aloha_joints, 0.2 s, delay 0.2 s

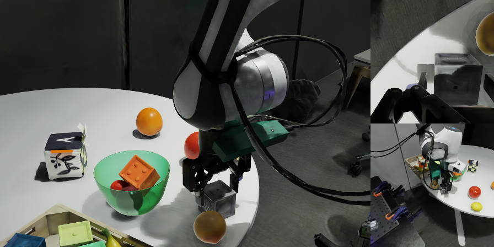R joints 3 32 -14 -131 23 160 0, 492 -132 39, -2 0 -100, 51 86 -1, 78. Camera 197 559 576, 42 -79 -45, -88 -47 0
[0.050, 0.561, -0.251, -2.285, 0.405, 2.800, 0.000, 0.88]

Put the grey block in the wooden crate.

[0.042, 0.560, -0.242, -2.294, 0.415, 2.815, -0.024, 0.88]
